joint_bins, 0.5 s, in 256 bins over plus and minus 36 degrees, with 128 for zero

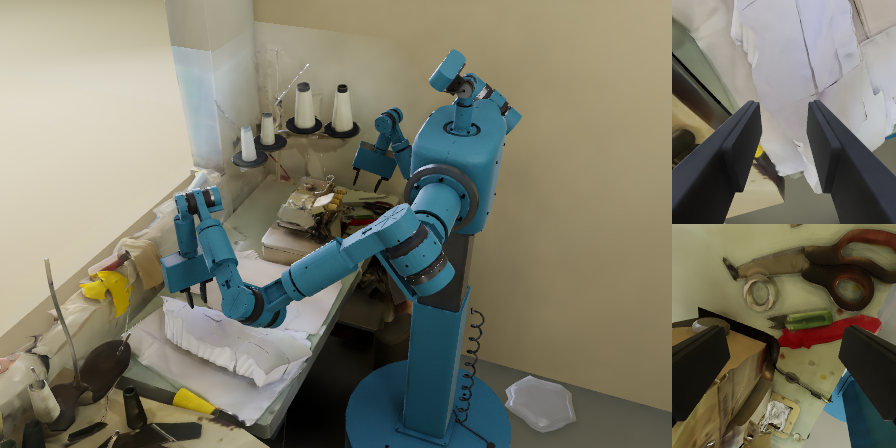R joints 125 -103 91 115 -16 -131 -112, 397 -435 137, 31 1 -95, -92 -24 -30, 72. L joints -142 -73 135 -83 -48 110 -10, 572 386 198, 0 0 -100, -55 -84 1, 30. Camera -259 1452 1332, 31 -76 -56, -93 -38 0

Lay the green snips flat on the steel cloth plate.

109 138 131 128 156 150 226 255 128 128 128 128 128 128 128 108
